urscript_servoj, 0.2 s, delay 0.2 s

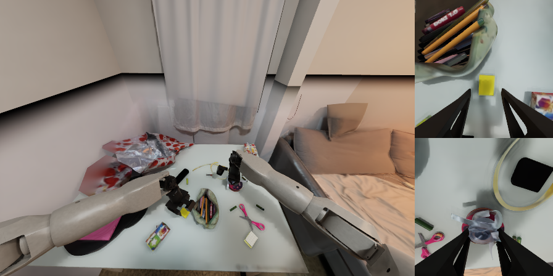R joints -43 -29 57 82 40 -54 89, 603 -101 46, 0 0 -100, 97 -22 0, 44. L joints 47 59 -76 -107 -6 13 69, 433 184 46, -15 -26 -95, -86 51 0, 56. Torso joints -316. Base. Camera 154 59 733, 79 0 -61, 1 -100 0
servoj([-0.7466, -0.5048, 0.9931, 1.4373, 0.7023, -0.9497, 1.5581]) # right
rq_move(129) # right
servoj([0.8197, 1.0285, -1.3281, -1.8709, -0.1039, 0.2211, 1.1982]) # left
rq_move(96) # left
set_torso([-0.316])
set_base([0.000, 0.000, 0.0000])

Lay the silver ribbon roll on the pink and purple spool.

servoj([-0.7466, -0.5055, 0.9931, 1.4297, 0.6997, -0.9497, 1.5528]) # right
rq_move(143) # right
servoj([0.8095, 1.0121, -1.3425, -1.8395, -0.1230, 0.1904, 1.1792]) # left
rq_move(95) # left
